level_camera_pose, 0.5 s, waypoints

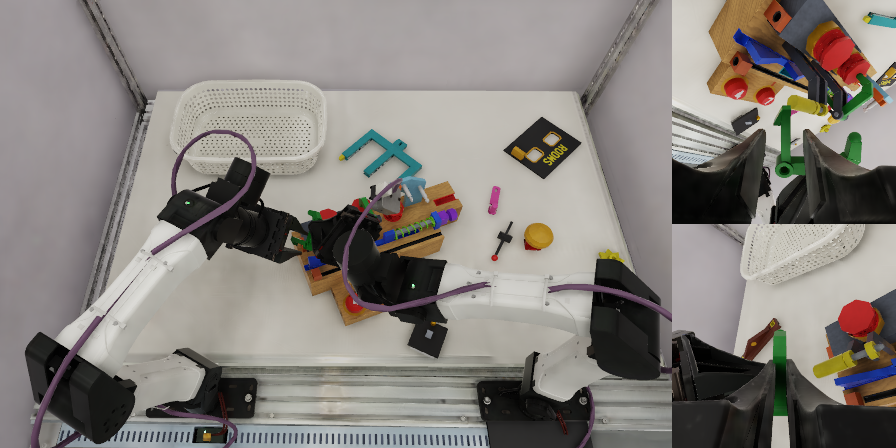R -36 730 424, -37 26 89, 73 68 10, 10. L -78 763 411, 31 87 37, 32 -47 82, 31. Camera 958, -1 86 50, 100 1 0
R491683356463526589573568510010 L480691353531587537532453582031

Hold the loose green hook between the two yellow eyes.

R491683356463526589573568510000 L473683351531588537532454582031
